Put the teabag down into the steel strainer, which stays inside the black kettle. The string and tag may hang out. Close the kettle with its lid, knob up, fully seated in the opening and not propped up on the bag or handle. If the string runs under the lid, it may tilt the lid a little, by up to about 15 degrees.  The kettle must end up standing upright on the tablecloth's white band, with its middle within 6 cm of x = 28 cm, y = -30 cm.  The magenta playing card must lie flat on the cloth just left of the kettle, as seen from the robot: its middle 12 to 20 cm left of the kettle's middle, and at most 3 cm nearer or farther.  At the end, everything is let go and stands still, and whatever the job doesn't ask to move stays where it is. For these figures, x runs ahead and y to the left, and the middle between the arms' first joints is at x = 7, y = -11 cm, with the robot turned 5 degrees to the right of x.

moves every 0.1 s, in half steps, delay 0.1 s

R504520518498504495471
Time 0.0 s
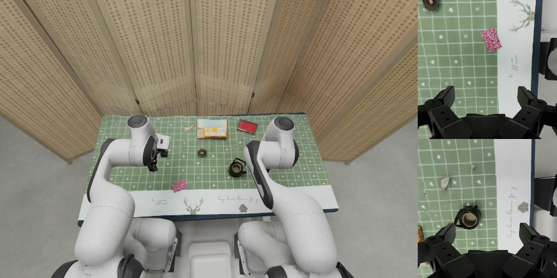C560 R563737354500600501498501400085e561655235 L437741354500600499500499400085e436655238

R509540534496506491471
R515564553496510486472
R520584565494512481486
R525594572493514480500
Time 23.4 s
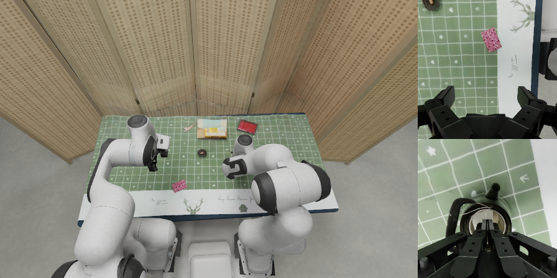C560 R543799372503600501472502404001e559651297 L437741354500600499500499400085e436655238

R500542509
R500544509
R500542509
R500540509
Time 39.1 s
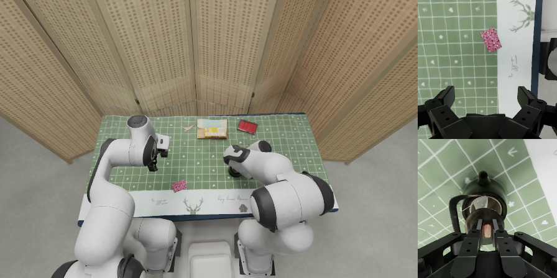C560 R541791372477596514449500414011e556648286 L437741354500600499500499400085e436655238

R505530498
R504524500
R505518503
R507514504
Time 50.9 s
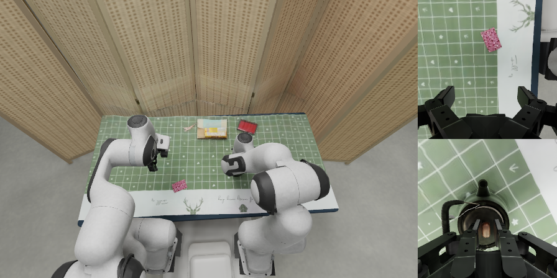C560 R542798373502600498450499414021e558651297 L437741354500600499500499400085e436655238

R506434501500502496500
R508398502502502496500
R518402512503502499500
R524420515
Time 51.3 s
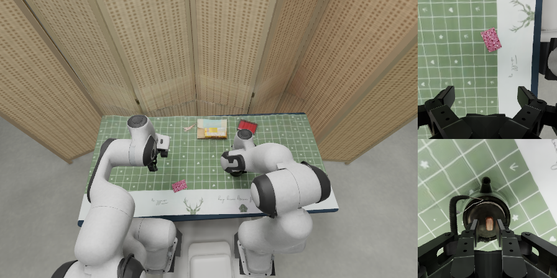C560 R542792375502600497449498414024e558650294 L437741354500600499500499400085e436655238

R528448515
R529472513
R527486512500502500500
R523490508
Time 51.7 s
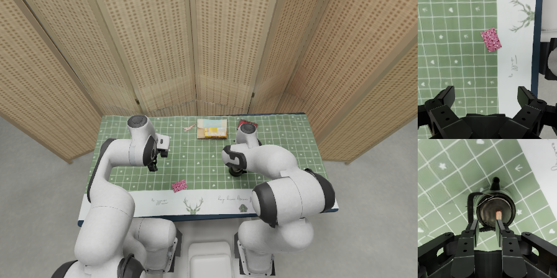C560 R544785379502600499449500414024e558649288 L437741354500600499500499400085e436655238

R520498506498502499512
R519502508498502499512
R518508509498502499511
R518512512
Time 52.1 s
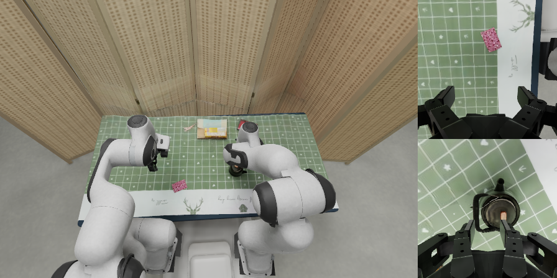C560 R546784380501600500449501414036e558649289 L437741354500600499500499400085e436655238

R517512511
R516510509
R512506507
R513504505
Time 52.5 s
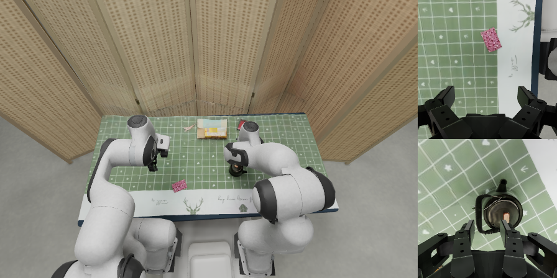C560 R546785381501600499448500414036e559649291 L437741354500600499500499400085e436655238

R512502504
R512502504
R510502503
R508502502
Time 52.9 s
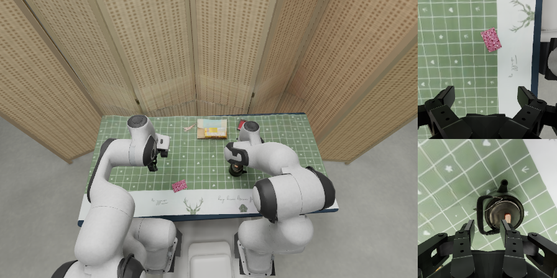C560 R547785381501600499448500415036e559649291 L437741354500600499500499400085e436655238

hold
hold
hold
hold
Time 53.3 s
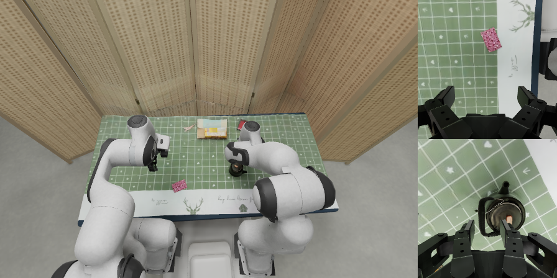C560 R548785381501600499448500414036e559649291 L437741354500600499500499400085e436655238

hold
hold
hold
R502514505 L500500500503500499500
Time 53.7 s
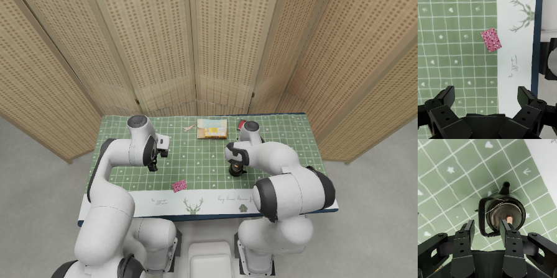C560 R548785381501600499449500414036e559649292 L437741354500600499500499400085e436655238

R505530512500500500500
R504544514
R504554514
R503554511
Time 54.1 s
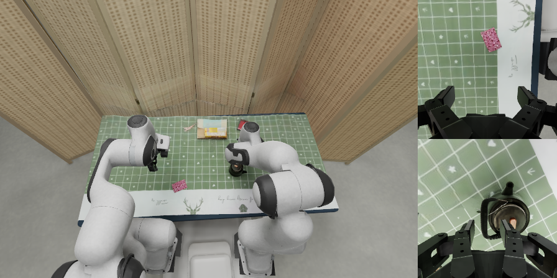C560 R548789382502600500450501413036e559650295 L437741354500600499500499400085e436655238

R502548508
R502534505
R503522504
R504510505
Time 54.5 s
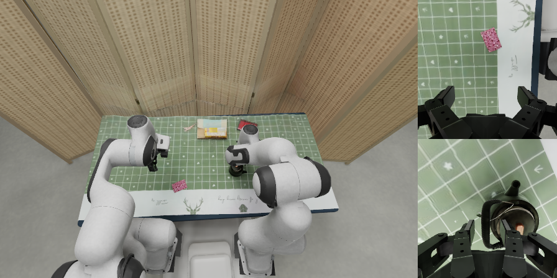C560 R548796383501600499450500413036e560653301 L437741354500600499500499400085e436655237

R505502503
R505498503501502498464
R504498500501502498464
R504498500500502500465
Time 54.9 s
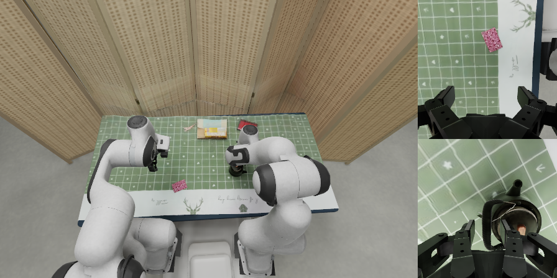C560 R548797383501600499450500413028e561653303 L437741354500600500500500400085e436656237

R504498500500502500479
R503498499500502500494
R503500499500500500494
R500500500500500500494
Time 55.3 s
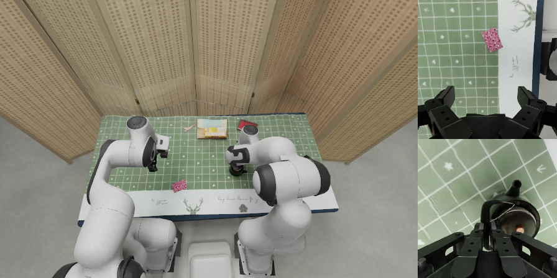C560 R549797384501600499450500414006e561653303 L437740354500600500500500400085e435656236

hold
hold
hold
hold
R497478496 L510526498502500501460
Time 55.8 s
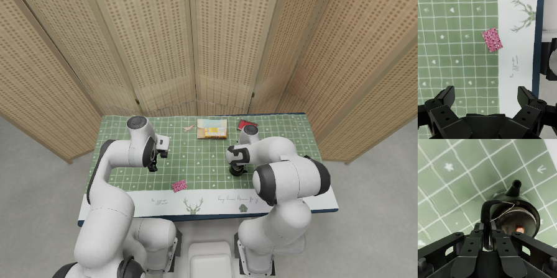C560 R549797384501600499449500414006e561653303 L437741354500600500500500400085e435656236

R496458495 L519554494502500501460
R493446480500494500494 L528578490500500500460
R490436463500490500494 L538594484498500499460
R487428448500486500494 L543598484497500501465
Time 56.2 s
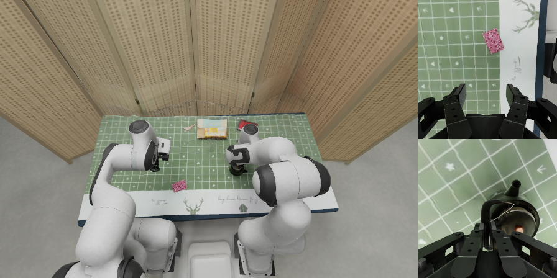C560 R549796384502600499450500414006e561653302 L438745354500600502500502400055e435656236

R487436448501488503494 L534574491496498503477
R485450426501482503494 L535574494496498503490
R484462412501478503494 L535578498
R482472395499474502494 L539590498
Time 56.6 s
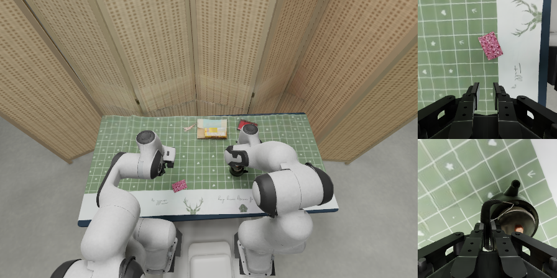C560 R547790379502600499456500410006e559650293 L443759351501600503498503400020e435655238

R484476407500478500494 L535580498495496502500
R484476407502478501494 L537584495495496502500
R484476407504476502494 L539586496495496502500
R484476403504474502494 L543594496495498502500
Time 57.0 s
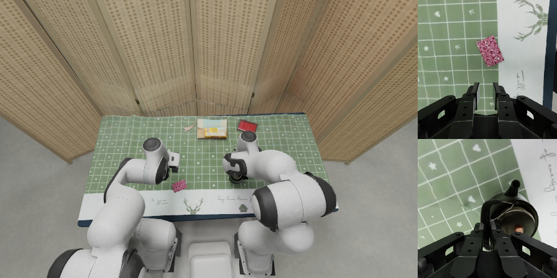C560 R545789368502600498467499406006e557648285 L446770350501600503499503400020e435653243

R488476416504478502494 L537582495494498503500
R489478419505480503494 L538586493492498502500
R490478417505478503494 L540590494493498501500
R488480412505476503494 L543598496493498501500
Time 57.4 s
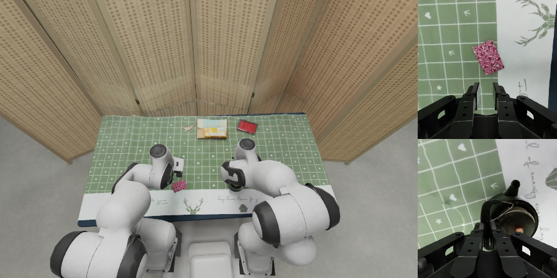C560 R542789357502600498477498403006e557647275 L450781349500600504498504400020e436650253

R492482430505482503494 L537580495493498501500
R495492434506484501494 L534580496492496502500
R496498439504484502494 L530576498493496501500
R496506444504484502494 L528572499495498502500
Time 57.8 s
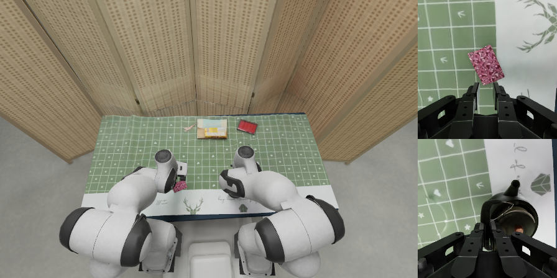C560 R540789348502600498487498401006e557647267 L453791348500600503499503400020e438647265

R497504455505488503494 L523562499493498501500
R500510466505492503494 L522554498493498501500
R502512476505494503494 L520544501495498502500
R503514481505496503494 L519538503
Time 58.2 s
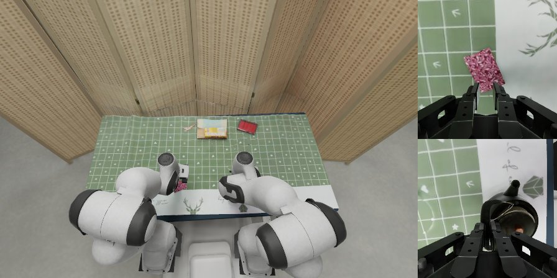C560 R539791343503600498492498400006e557647265 L454798347500600503499503400020e439647275

R502516483 L518534505
R501514485 L515530506
R499518488 L513526505
R500520491 L512520507
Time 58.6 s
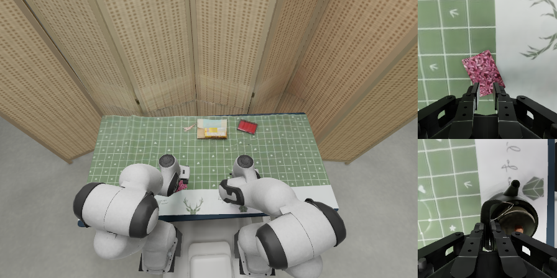C560 R539793342502600500493500400006e557647265 L455801347500600503500503400020e440647280

R504524493 L512518507
R506522494 L511516508
R507518495 L511516508
R509512496 L510514507
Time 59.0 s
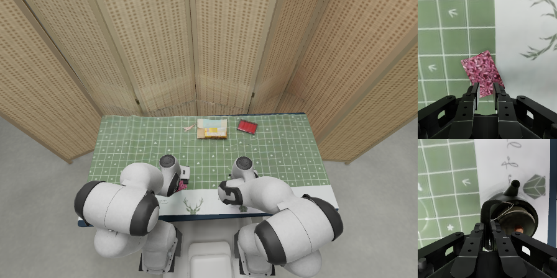C560 R538795341502600500494501400006e556647267 L455802347500600503500503400020e441647282

R509506496 L508512506
R510504498 L503510504
R509502496 L499504502
R509502496
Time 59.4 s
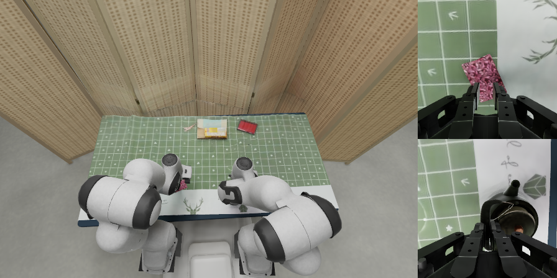C560 R538796341502600500493500400006e556647269 L456803347499600501500501400020e441648286

R508502498 L498496499
R506502497 L498494499
R505502496 L498494499
R502500496 L498494499
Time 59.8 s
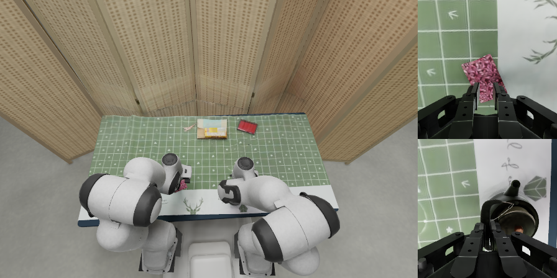C560 R539796341501600500494500400006e555647269 L456804348500600500500500400020e442648287

L498494499
L498494499
L498494499
L498494499
L498494499
L498494499
L499496497
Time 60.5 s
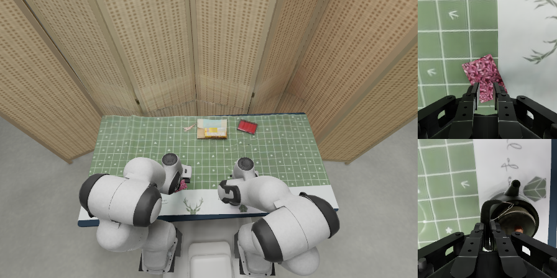C560 R539796341501600500494500400006e555647269 L456804348500600501500501400020e441648287

L497498496
L498498495
L498500492
L499500493
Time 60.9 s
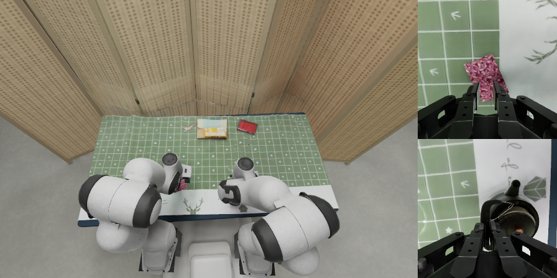C560 R539796341501600500494500400006e555647269 L456803348500600501500501400020e441648286

L498500495
hold
hold
hold
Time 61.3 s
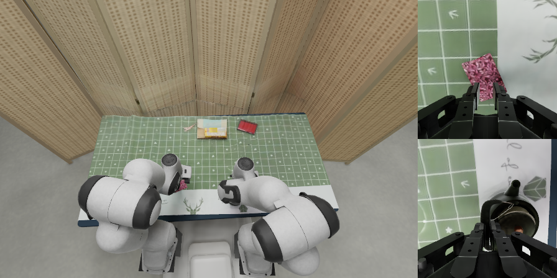C560 R539796341501600500494500400006e555647269 L456803347499600501500501400020e441648285

hold
R500500500500500500518
R500500500500500500518
R500486500500500500518
R500472500498500499508
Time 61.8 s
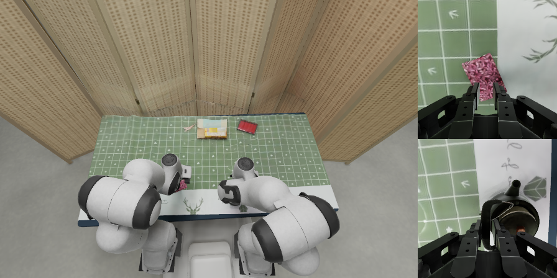C560 R539796341501600501494501400020e555647267 L456803347499600501500501400020e441648285

R497454480
R493442471
R495446468e386558328
R500462462502498496507e331598312
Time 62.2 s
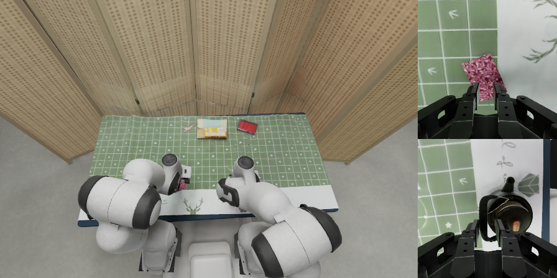C560 R537791339500600499493499400024e551649257 L456803347499600501500501400020e441648285

R511480458503498495507e304634315
R516492458501498494507e303668326
R519496465500498491500e318692344
R520494475503498490500
